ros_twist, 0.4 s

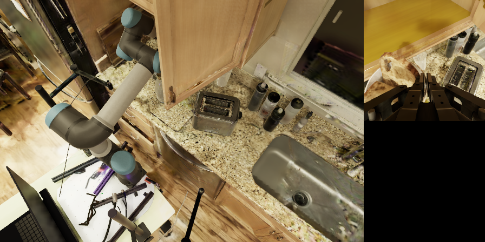R 550 85 566, 64 -32 -69, -50 -86 -6, 4. Camera -110 -497 1435, 35 30 -89, 65 -76 0

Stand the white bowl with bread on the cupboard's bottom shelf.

twist: {linear: {x: 0.009, y: 0.016, z: 0.032}, angular: {x: -0.03, y: -0.03, z: 0.09}}
gripper: {position: 0.000}
